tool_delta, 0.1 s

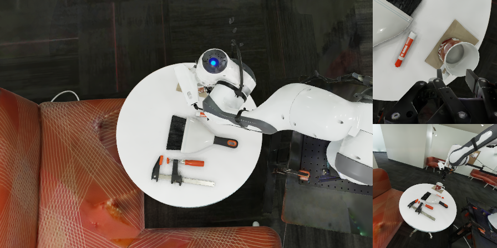R 57 1234 357, -4 99 12, -37 -12 92, 44. Camera 1422, -1 99 16, 100 1 0

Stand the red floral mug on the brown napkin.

done
